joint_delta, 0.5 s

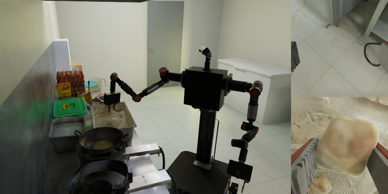R joints 149 -58 -55 -74 -20 129 47, 429 -684 139, 7 -7 -99, -96 25 -9, 38. L joints -80 -89 104 -102 17 45 -21, 554 391 -92, 75 1 -66, 1 -100 0, 70. Torso joints 573. Base. Head -56 41. Camera 1764 483 901, -80 -49 -34, -52 85 0

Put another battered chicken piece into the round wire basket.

R490397465489498450555498 B500500502
